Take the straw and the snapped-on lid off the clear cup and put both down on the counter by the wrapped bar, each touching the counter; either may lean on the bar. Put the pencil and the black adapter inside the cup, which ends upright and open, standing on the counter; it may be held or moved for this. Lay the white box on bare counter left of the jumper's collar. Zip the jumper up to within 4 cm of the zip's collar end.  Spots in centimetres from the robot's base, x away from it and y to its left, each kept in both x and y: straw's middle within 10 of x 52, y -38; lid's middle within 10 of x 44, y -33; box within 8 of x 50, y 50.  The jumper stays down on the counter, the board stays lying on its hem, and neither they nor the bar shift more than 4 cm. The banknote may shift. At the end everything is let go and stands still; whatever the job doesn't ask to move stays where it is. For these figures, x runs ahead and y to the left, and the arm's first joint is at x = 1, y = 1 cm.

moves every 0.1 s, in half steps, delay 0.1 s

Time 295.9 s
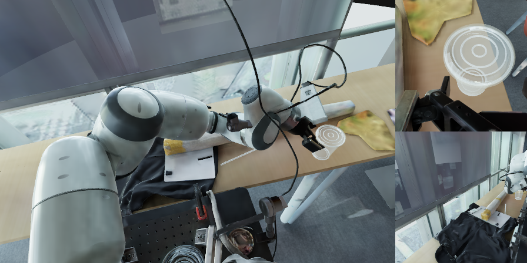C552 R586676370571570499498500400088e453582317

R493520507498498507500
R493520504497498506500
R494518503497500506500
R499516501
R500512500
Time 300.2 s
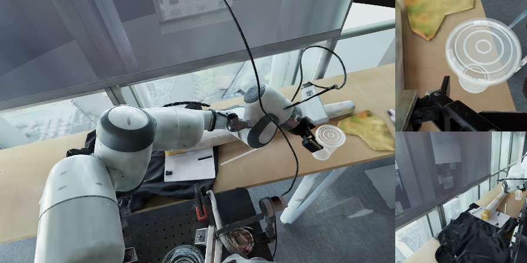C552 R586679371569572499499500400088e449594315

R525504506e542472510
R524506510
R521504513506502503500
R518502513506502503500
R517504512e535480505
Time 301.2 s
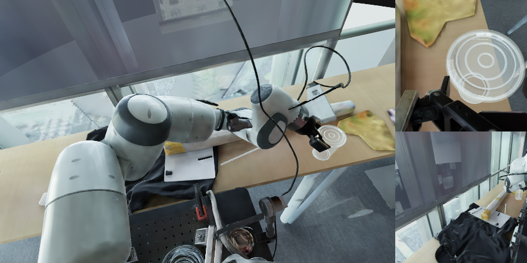C552 R591678370570572499501498400088e456588316

R508510506504504502500e517500500
R508510503503504500500e517500500
R508510503503506500492
R508510500504506502492
R508510500504504502494
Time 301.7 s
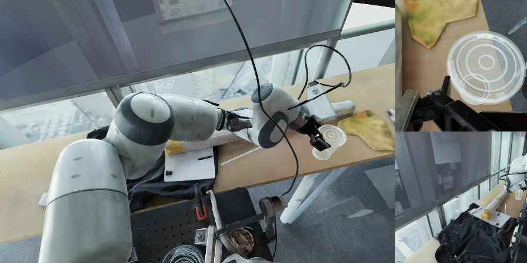C552 R591678371570572499501498400087e458587317

R506510500501502501494
R503510500501502501494
R500510500
R497510500
R496510498
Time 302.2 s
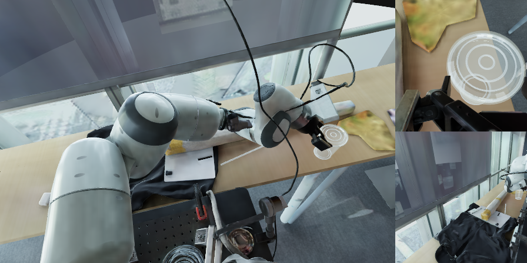C552 R593678371570572500499500400087e459587317

R496508498
R497508497
R497508497
R497508497
R497508497
R497508497
R497508497
R497508497
R497508497
R497508497499500501514
R497508497
R497508497
R497506497
R501496499
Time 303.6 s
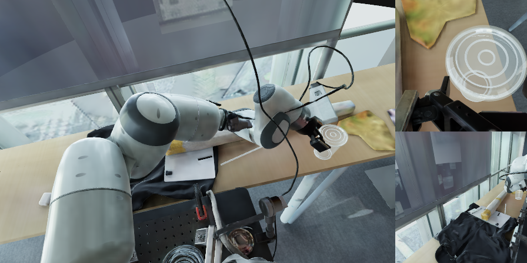C552 R592680371569573499499500400088e460587317

R504490502
R504490502
R504490499
R504490499
R503494497
R503498500
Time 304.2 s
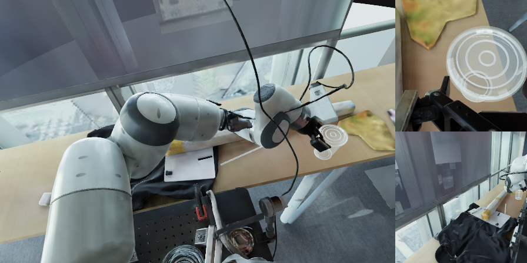C552 R592679372569573500499500400088e460587317

R503502500
hold
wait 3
R501504501499500499492
R501502501499500499492
R503504500499500499494
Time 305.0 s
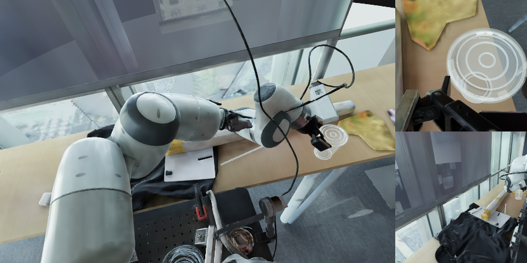C552 R593679372569573499499500400087e460587317

R501504499499500499494
R501504499499500499494
hold
R499504499
R497504497
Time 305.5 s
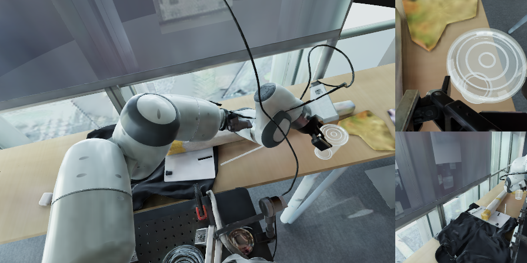C552 R593679372569572499500499400087e460588317

R496504498
R496502498
R496502498
R497502497
R497502497
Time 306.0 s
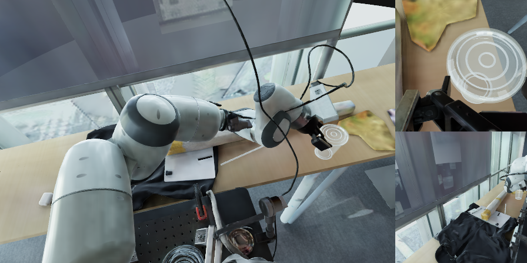C552 R593679372570572499499499400087e459588317

R497502497
R497502497
R497502497
R497502497
R496496498
R493488498
R480484500
R467482501
R457478505e467464501
R450476506503502500490e462460500
R439468514504514502490
R427462522504524504490
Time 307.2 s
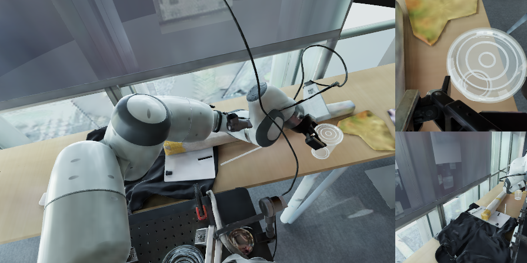C552 R588679373570571498499498400086e455587316

R419450533503534503490
R420438540503538500490
R429418548503530497490e459464495
R441404551504520496490e469452496
R451388550506510497490
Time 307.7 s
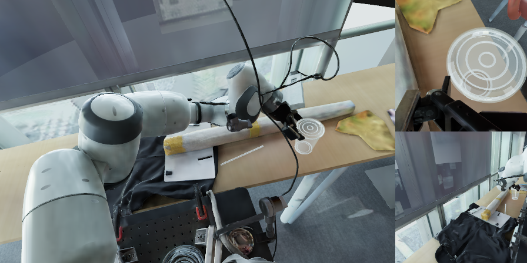C552 R572672378568572484479497402086e444585315

R454374547506506500490
R436376555506500503490
R419386560506496506490
R395422570504486507490
R381452575504480507490
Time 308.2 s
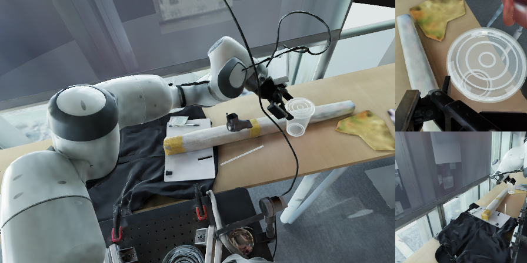C552 R561653387569570483477499403086e437578313

R372476577503474506490
R372488575501472504490
R375490575501472504490
R376492576503472506490
R378492580504470504490
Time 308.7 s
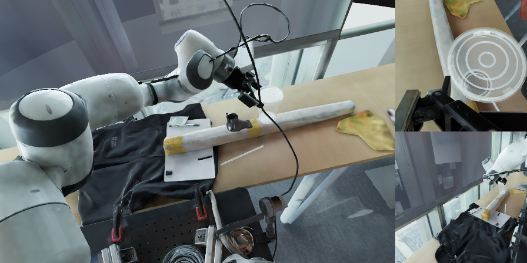C552 R537651400571570493491498400086e426576309

R378492586504470504490
R378490589504468504490
R377490592504468504490
R387502588504468504490
R395516581504468504490
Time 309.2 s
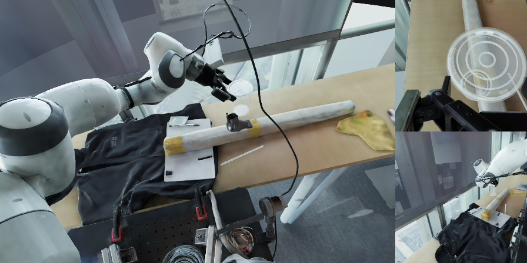C552 R514652413571571504508498400086e419576305

R426542559504476504490
R455562540503484503490
R484578521504490502490
R500586514506492500490
R508584512506494500490
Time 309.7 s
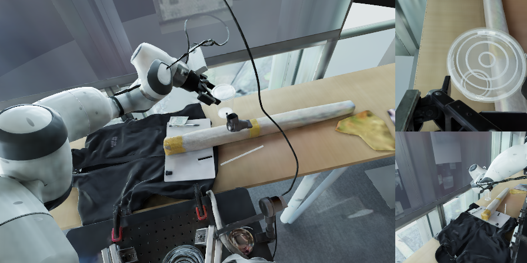C552 R501662417569572509517497401086e417579304

R508576512507494502490e522526512
R504556516508494503490e521512513
R501538518508494503490
R500520517507494504490
R500514517507496504490
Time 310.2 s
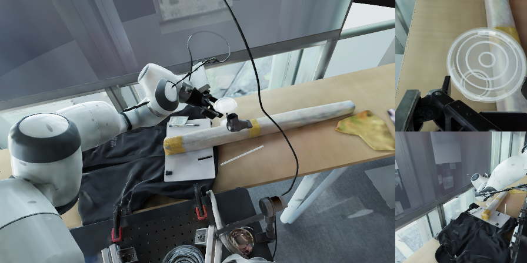C552 R502676414570571510517496402086e418585305

R500512514507496504490
R503512511506496503490e514484509
R503510511506496503490e513482507
R503504511506496503490
R500502508506496506490
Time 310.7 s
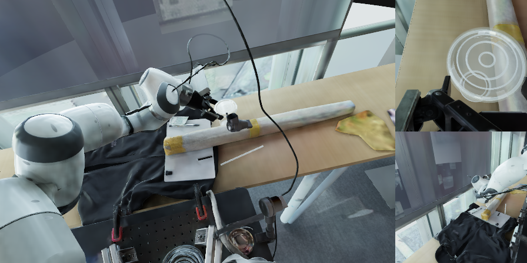C552 R503679414570570511518497402086e419586305

R497502508504496507490
R497502508504498507490
R497502508504498507490
R497502506503498509490
R496502504501498507490
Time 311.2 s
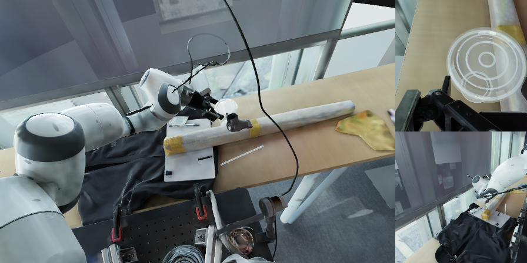C552 R503679415570570512519498402086e419586305

R494502503
R491502503
R491502503
R493502501
R496502498
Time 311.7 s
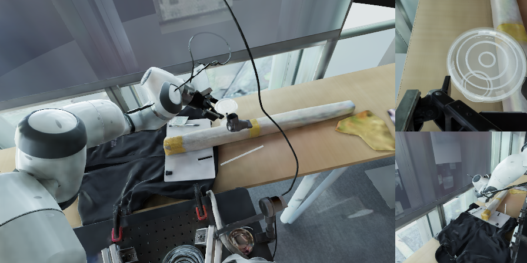C552 R503679415569572513519500402086e420584306

hold
hold
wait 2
R500500497494500500490
R500496497489500497490
R500494494483500497490
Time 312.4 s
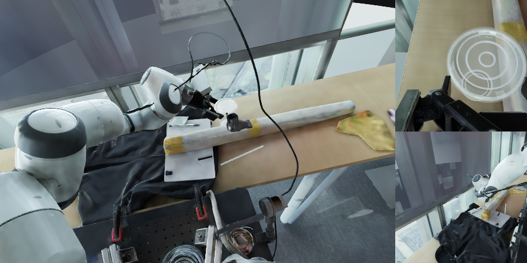C552 R502679415568572513520499402086e420584306

R500492497479502495490
R503490497477502497490
R506488500476502495490e532494516
R510488499476502495490e535496519
R508486500476502495490
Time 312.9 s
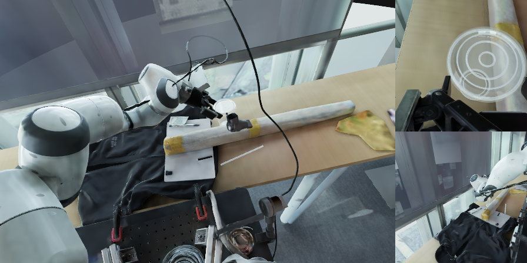C552 R501678415569572506521488403086e422583307

R510484499478504494490
R510484499476504492490
R511482497476504492490
R511482497475502491490
R513484499476502490490
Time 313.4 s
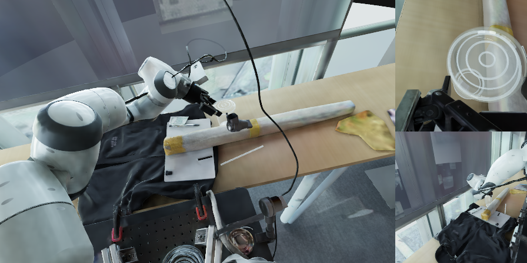C552 R501677414570571497520476405086e427582310

R511486500476502490490e548518518
R510484504482500490490e539514515
R508482506488500490490
R506474503493502493490
R503470500496504493490
